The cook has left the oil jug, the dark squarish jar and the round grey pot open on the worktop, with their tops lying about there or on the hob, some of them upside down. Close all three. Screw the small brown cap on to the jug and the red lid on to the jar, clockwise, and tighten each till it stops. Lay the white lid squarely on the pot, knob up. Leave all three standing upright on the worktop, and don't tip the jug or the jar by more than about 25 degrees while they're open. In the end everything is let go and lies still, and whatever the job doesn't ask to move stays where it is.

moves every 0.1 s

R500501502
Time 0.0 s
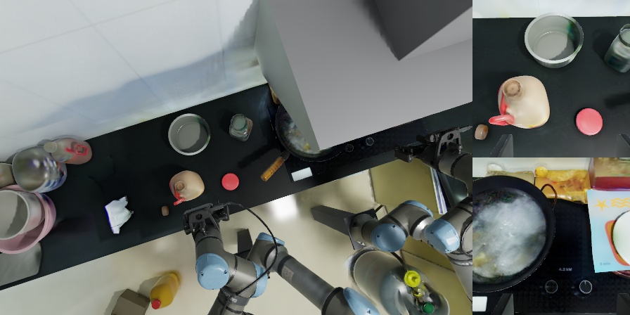C584 R643727289485587547595500531088 L470729234484588545595502531087

R499504506500503501500
R499509514500506503500
R499515521500510505500
R500521528500513507500
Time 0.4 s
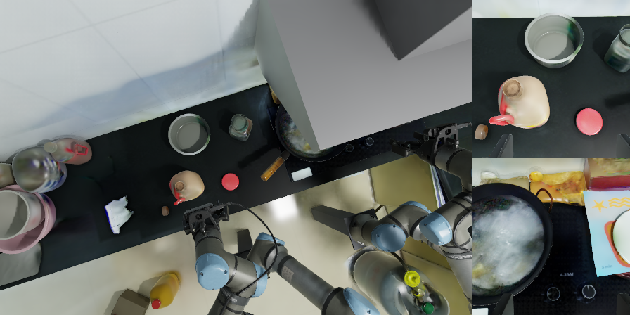C584 R643730293485586548597503525088 L470729234484588545595502531087

R501526533501516509500
R504531538501519510500
R508536540501521511500
R513540541501523512500
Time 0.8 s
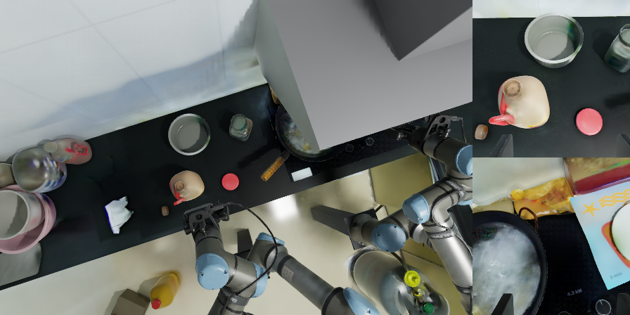C584 R645742307487584553599516500088 L470729234484588545595502531087

R519544540501524513500
R525547538502525514500
R530551534502526515500
R535552530503527516500
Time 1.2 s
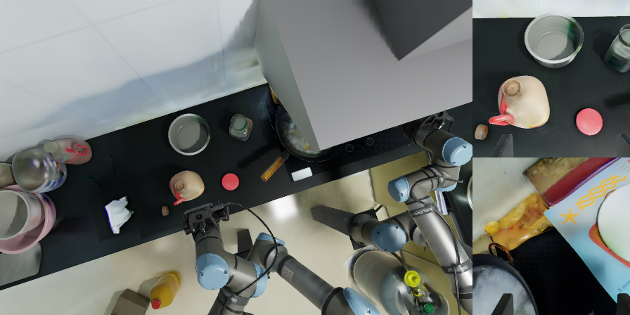C584 R654759320490580559589533470088 L470729234484588545595502531087

R539553524503527517500
R543552517503527517500
R546552510503526517500
R547549503504526516500
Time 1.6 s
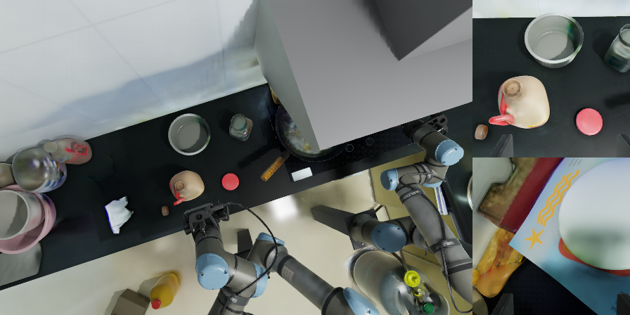C584 R669777326494575566566552446088 L470729234484588545595502531087

R548546497504525516500
R546541490505524516500
R544537486505522515500
R540534481505521514500
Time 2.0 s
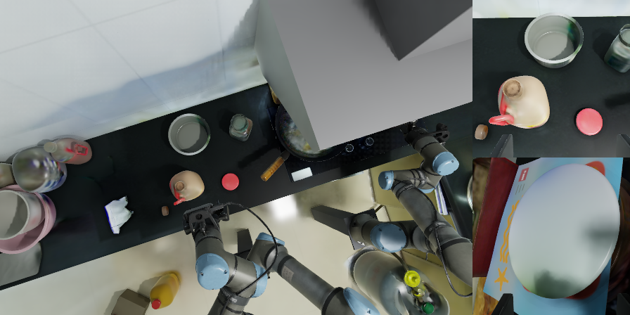C584 R685792322500570571537566435088 L470729234484588545595502531087

R537529479504519513500
R533524478504518512500
R529519479504515511500
R524516480504513509500
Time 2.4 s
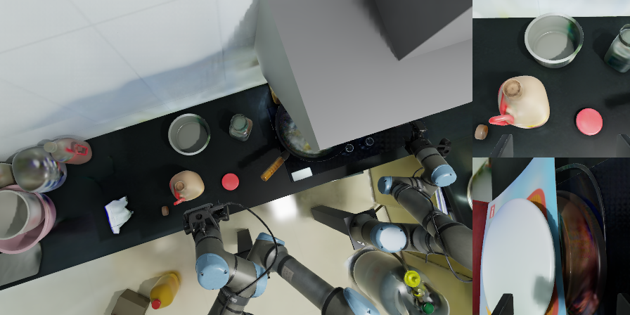C584 R697800315506567574512573433088 L470729234484588545595502531087

R519512483503510508500
R513508487502508505500
R508505492501505503500
R503502496
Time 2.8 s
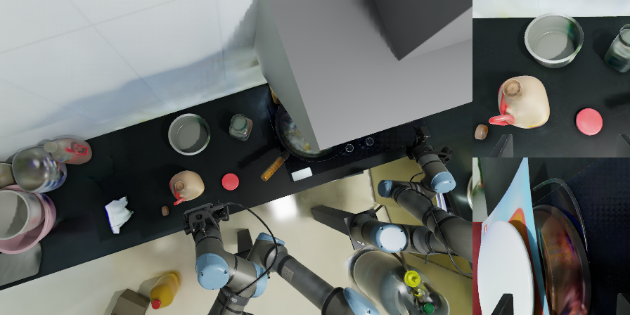C584 R701803310509565575502576435088 L470729234484588545595502531087

R501501499
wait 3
R500500501
R500500504502500501500
R499500508505500501500
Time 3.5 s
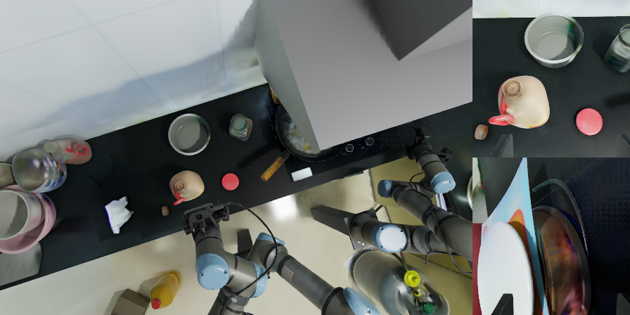C584 R701803311509564576501576436088 L470729234484588545595502531087

R497499512507500501500
R496499514509500501500
R494499516510500502500
R493499516512500502500
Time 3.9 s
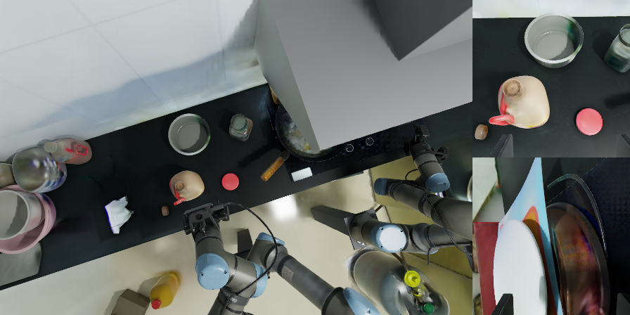C584 R700802316508555583500583445088 L470729234484588545595502531087

R492499515512500503500
R492499512513500503500
R492500510513500503500
R490500506513499503500
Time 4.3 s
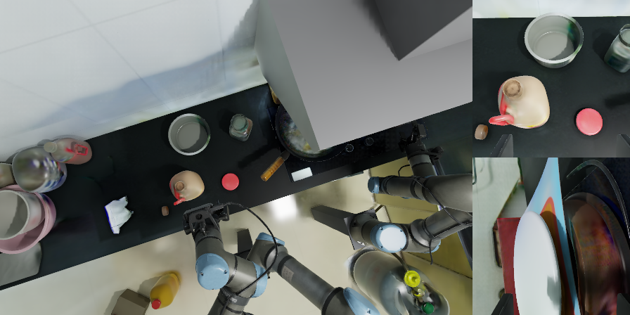C584 R697802320506541591497591459088 L470729234484588545595502531087

R491500503512499503500
R491500500512499503500
R492500498511499503500
R493500496510499503500
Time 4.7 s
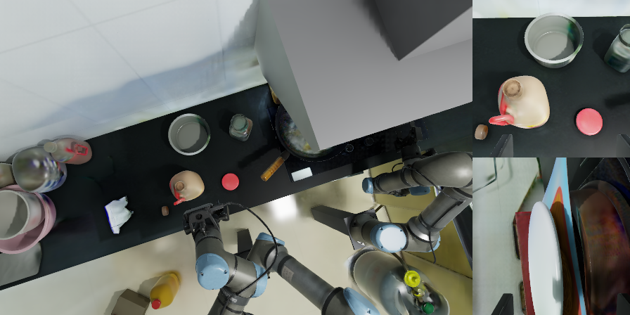C584 R694802320504528596494596473088 L470729234484588545595502531087

R494500495508499502500
R495500496506500501500
R497500497504500501500
hold
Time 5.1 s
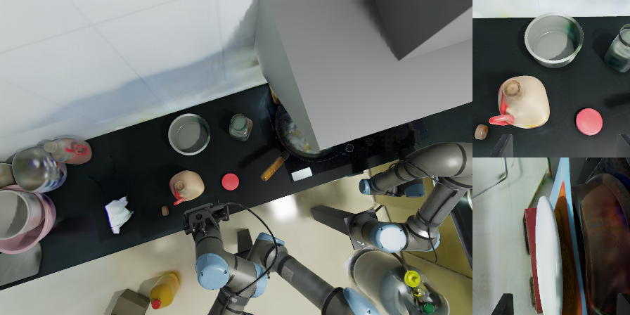C584 R693802318503521598492598480088 L470729234484588545595502531087

hold
hold
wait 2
R500495503
R501489506
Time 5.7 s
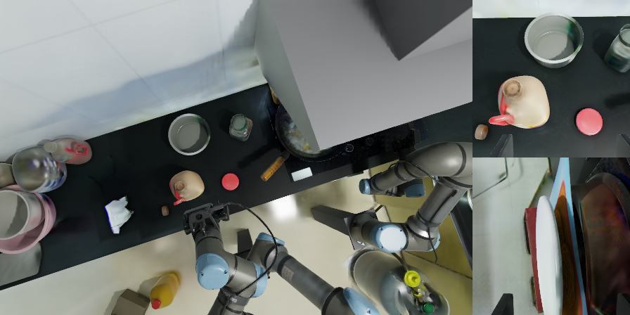C584 R693801319503521598492598480088 L470729234484588545595502531087

R501484508
R501489505
R501490504501500499500
R501489505
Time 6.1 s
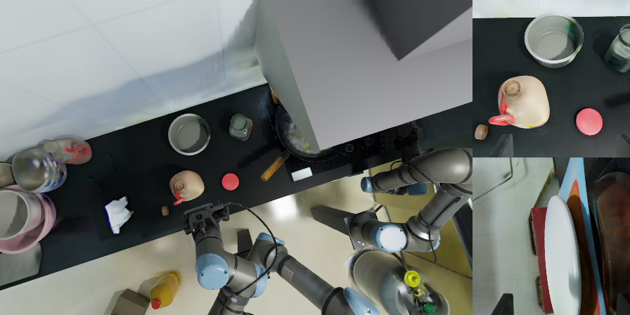C584 R693797321503520598492598480088 L470729234484588545595502531087

R501484507
R501489505
R501495508
R501500512
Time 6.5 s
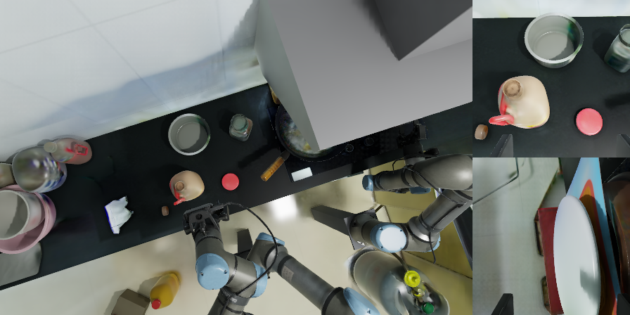C584 R693794323503520598493598480088 L470729234484588545595502531087

R500500511
R500499510
R500499510
R500499514
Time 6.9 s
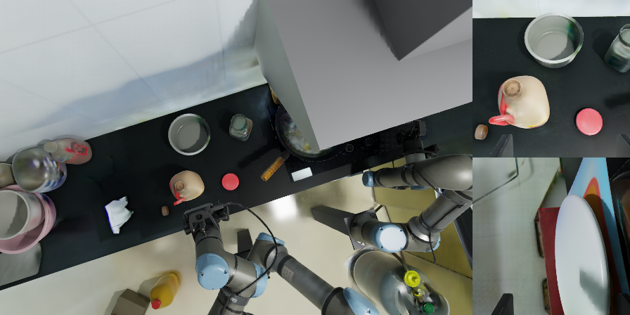C584 R694794328503520598493598480088 L470729234484588545595502531087

R500499514
R500499514
R500499514
R500500509
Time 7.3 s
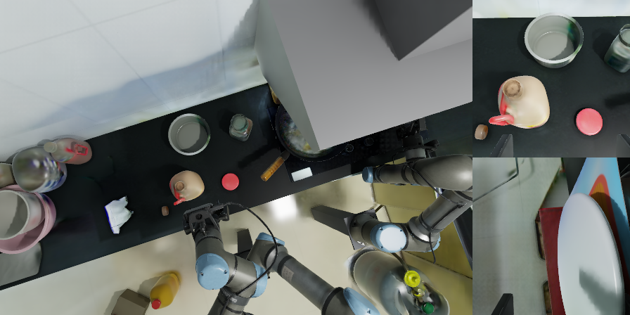C584 R694794332503520598493598481088 L470729234484588545595502531087

R500500504
R500500500500500499460
R500501500500500499460
R500502500500500500460
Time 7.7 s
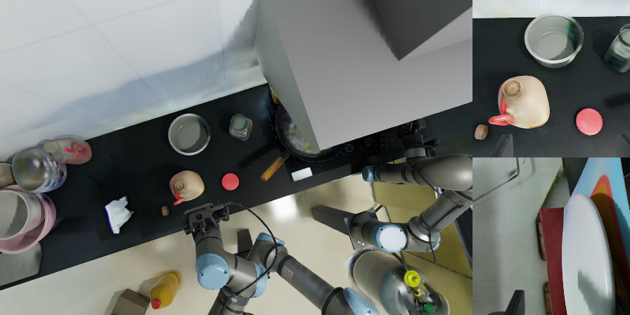C584 R694794333504520598493598481063 L470729234484588545595502531087

R499503500500500500460
R499505500500500500460
R499506500500500500460
R499507500500500500466
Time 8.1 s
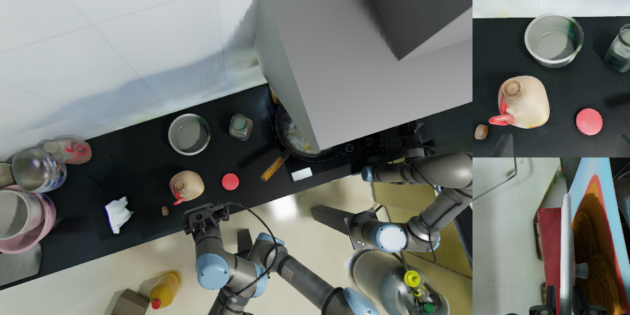C584 R694796333504520598493598480018 L470729234484588545595502531087

R499506500500500500483
R499505500500500500492
R499505500500500500495
R499503501500500500495
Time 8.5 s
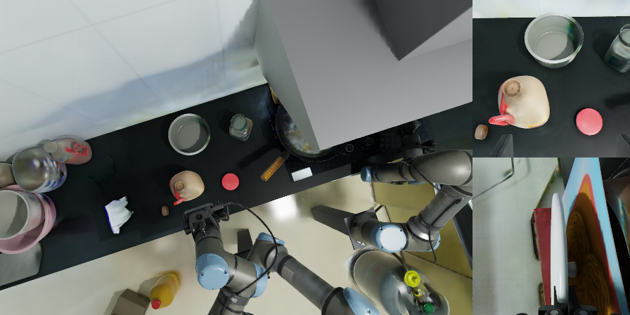C584 R694798333504520598493598480006 L470729234484588545595502531087

R500501501500500500495
R500495501
R500491500
R500485499
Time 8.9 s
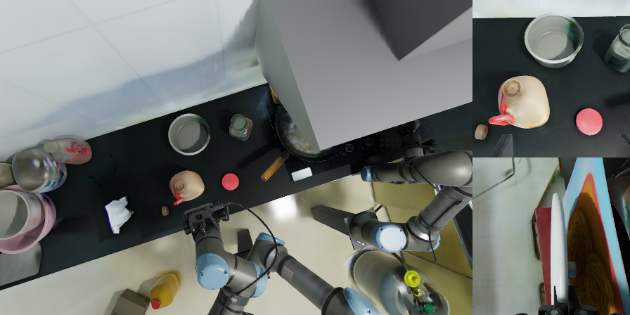C584 R694796333504520598493598480006 L470729234484588545595502531087

R500484498
R500482497
R500483496
R500485496
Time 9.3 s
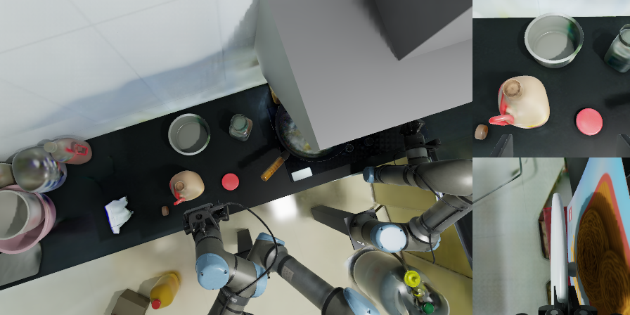C584 R694790332504520598493598480006 L470729234484588545595502531087

R500491497
R500496499
hold
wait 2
R500497502
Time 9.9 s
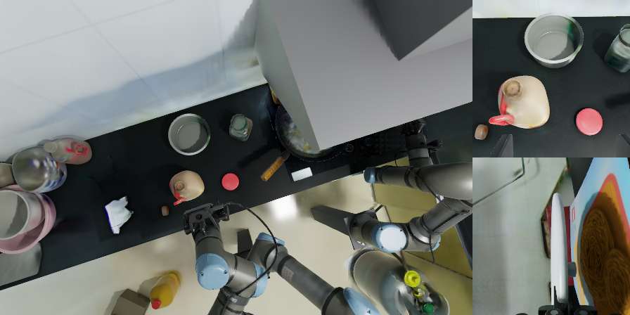C584 R694789332504520598493598480006 L470729234484588545595502531087

R501495504498500500495
R501493507497500501495
R502490509496500501495
R502488510495500501495
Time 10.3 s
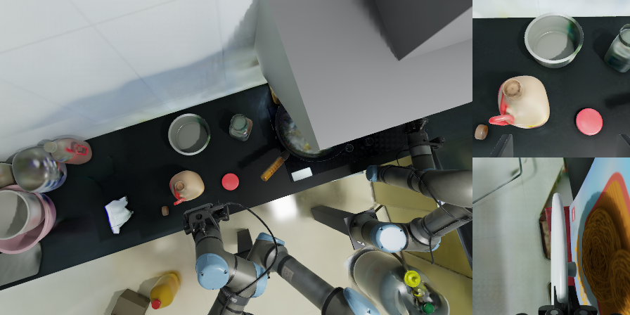C584 R694787334503524597492597476006 L470729234484588545595502531087

R502484510494501501495
R502482509493501501495
R502480508493501502495
R502477507493501502495
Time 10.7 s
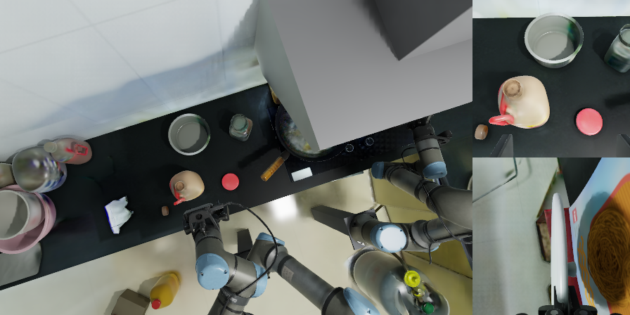C584 R695781337504533594490594468006 L470729234484588545595502531087

R503475504492501502495
R503473500492501501495
R502471496491501501495
R502470492491501502495
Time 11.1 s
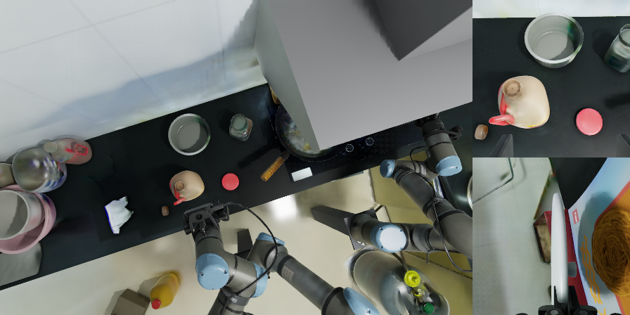C584 R695773337504542591488591459006 L470729234484588545595502531087

R502469488491501502495
R502470484491501502495
R502470479491501502495
R502470476491502502495
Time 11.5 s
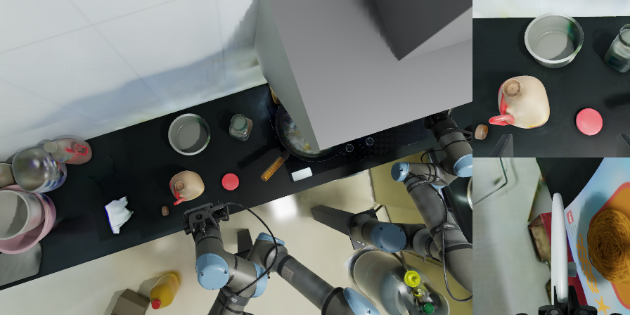C584 R696761331504553584485584448006 L470729234484588545595502531087

R501472472492502502495
R501474471492502501495
R500477469493501501495
R500478469493501501495
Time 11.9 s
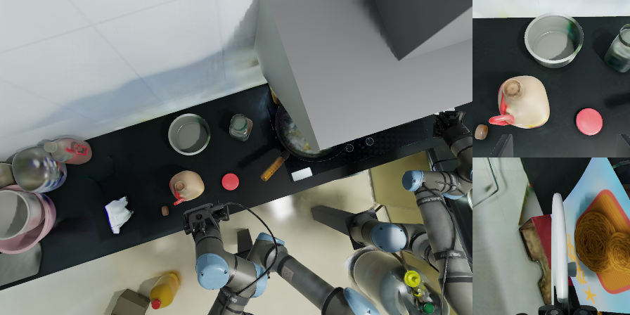C584 R696752320505562578482578440006 L470729234484588545595502531087

R500482469494501502495
R500483471494501501495
R500487474495501501495
R500489479496501501495
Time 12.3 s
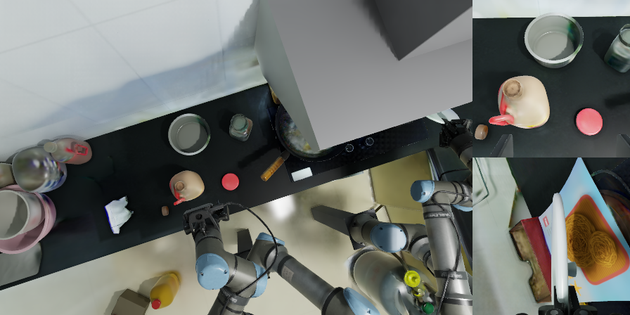C584 R696747310505567574480573435006 L470729234484588545595502531087

R500493484
R500495490
R500497495
hold
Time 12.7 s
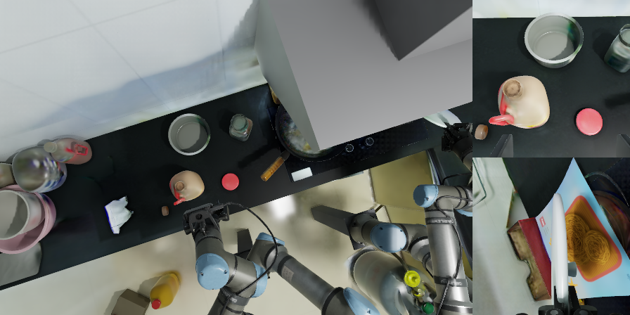C584 R696745307505568573479572434006 L470729234484588545595502531087

hold
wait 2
R499502500498500501495
R497506500496501504495
R493511500491503509495
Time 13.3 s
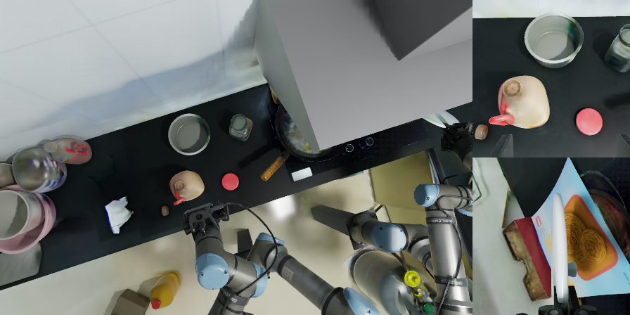C584 R695746306503571571477569432006 L470729234484588545595502531087

R489517500487506514495
R486521498483509518495
R483524494479511522495
R480523490476514524495
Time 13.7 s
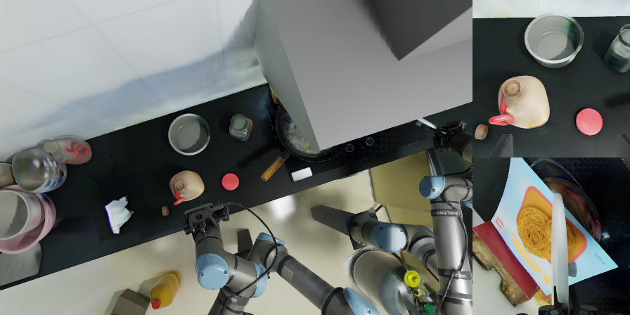C584 R691753305494582557459550424006 L470729234484588545595502531087

R478521486472517526495
R476518483470520525495
R476514480468522525495
R475508478467524524495
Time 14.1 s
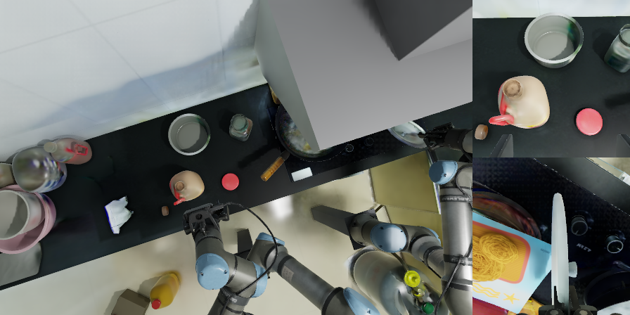C584 R681760298472593524429497430006 L470729234484588545595502531087

R476502477466525523495
R476496478466525520495
R478492480467523518495
R480489483469522515495
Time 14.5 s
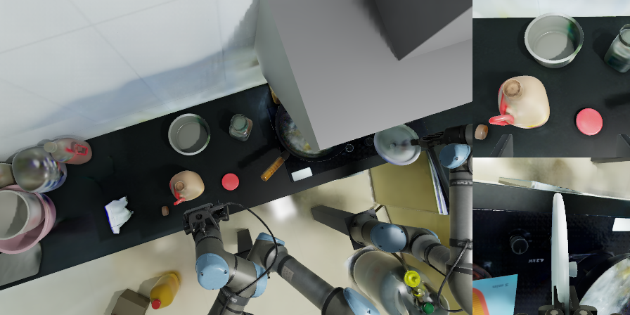C584 R673759291452588498418455464006 L470729234484588545595502531087

R483488486472520512495
R486488490477517509495
R490490493483512507495
R494493496489507504495
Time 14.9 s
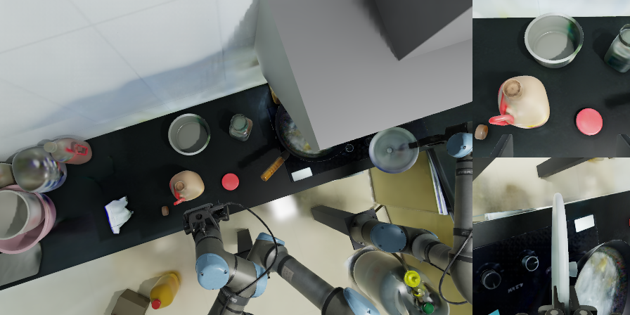C584 R668755287440579485421439495006 L470729234484588545595502531087

R497497498495503502495
hold
hold
hold
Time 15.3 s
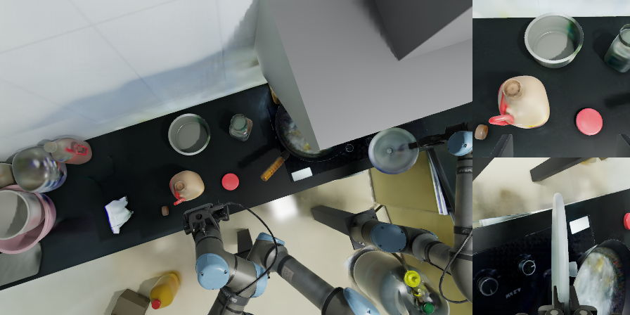C584 R667754287439578484421438498006 L470729234484588545595502531087

hold
L503501505501501499500
L511503521503503496500
L525506542506505492500
L542510562509508488500
L560513572510510484500
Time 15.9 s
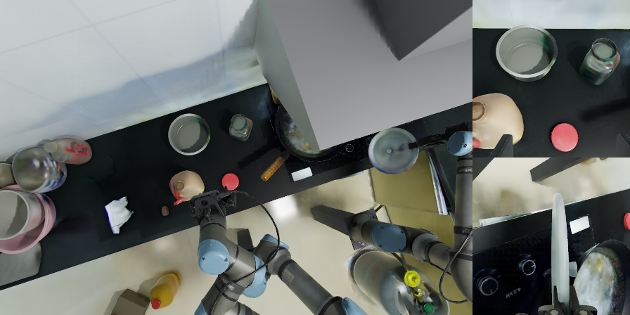C584 R667754287439578484421438498006 L480731250496585552596489524087

L579516577509512481500
L595518573506513478500
L606520563504514478500
L608519549501513478500
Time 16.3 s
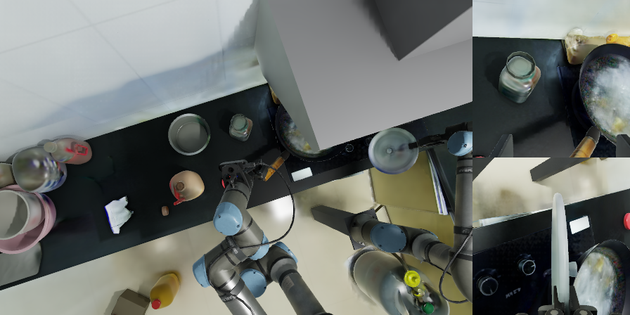C584 R667754287439578484421438498006 L514737274527578557593463507087

L601518534500512481500
L582514521498509485500
L554510510499506491500
L524504504499502496500
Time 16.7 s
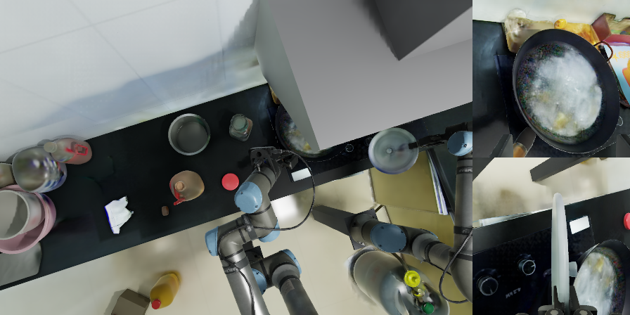C584 R667754287439578484421438498006 L541742281545573552585448499087

L506501501
hold
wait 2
L509500505499501498500
L535501516497504494500
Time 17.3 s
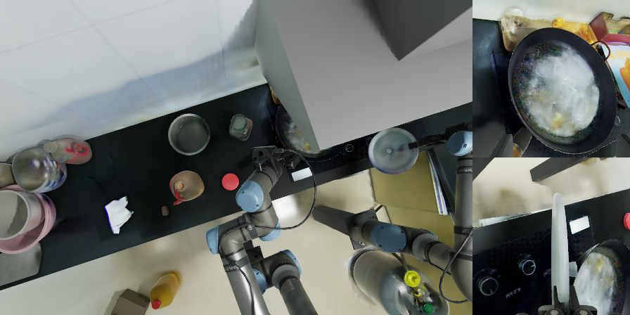C584 R667754287439578484421438498006 L544742282547572551584446499087

L575504529494508488500
L616510535491512484500
L649518529487514481500
L605514515490510488500
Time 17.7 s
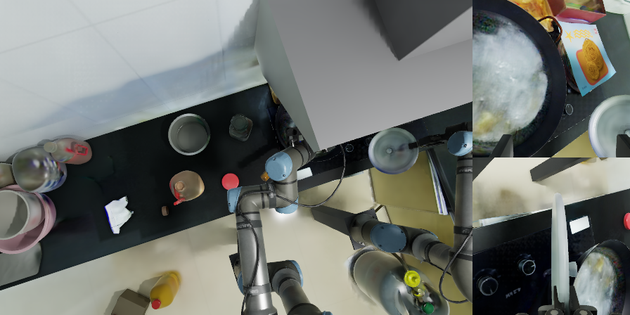C584 R667754287439578484421438498006 L584746292566567534572431495087

L615521502487510488500
L628528489486511489500
L616526488487510490500
L601526478488510493500
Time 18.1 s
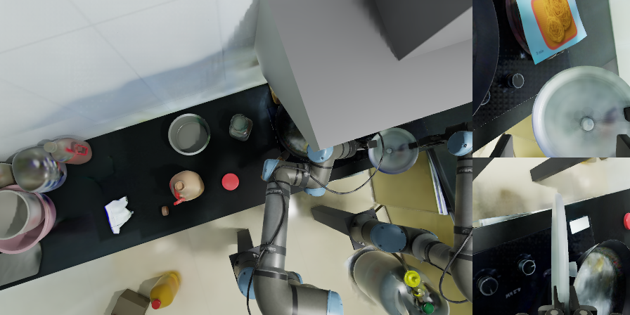C584 R667754287439578484421438498006 L623755289577562516563422499087

L587524474489509494500
L592526470489509494500
L541513484495504498500
L510502496
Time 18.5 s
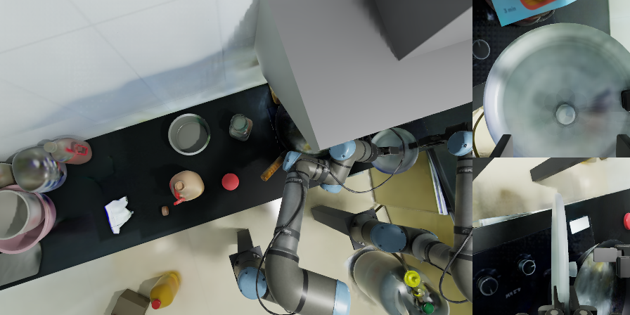C584 R667754287439578484421438498006 L647761281581559503559419502087

L500499500
hold
hold
L505502503500500500460
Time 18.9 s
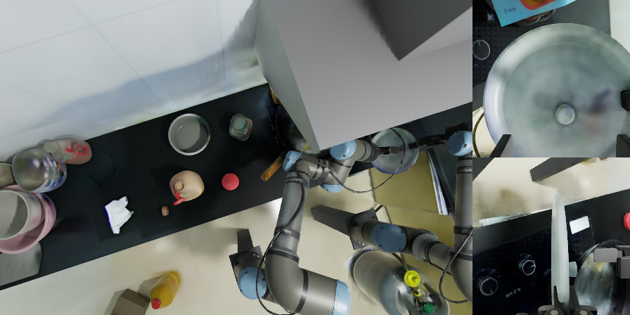C584 R667754287439578484421438498006 L647761281580559502559419502086

L509504507500500500460
L513506510500500500460
L508505507500500500473
L507504503500500500487
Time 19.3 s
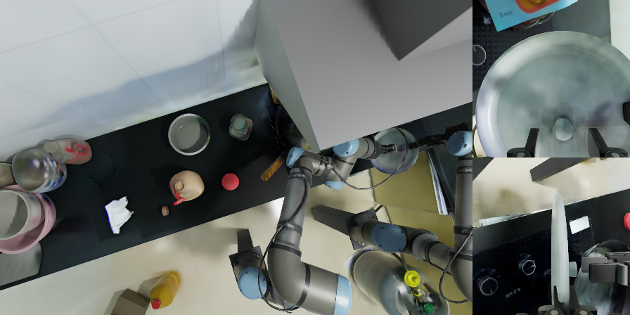C584 R667754287439578484421438498006 L651763284581559503559419502044

L506504500
L508506501
L508506501
L508506501
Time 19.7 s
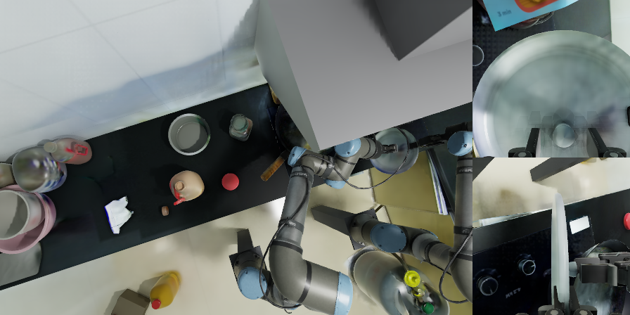C584 R667754287439578484421438498006 L653765284581559503559419502043

L508506500
L505504501
L503502501
L501500500500500500460
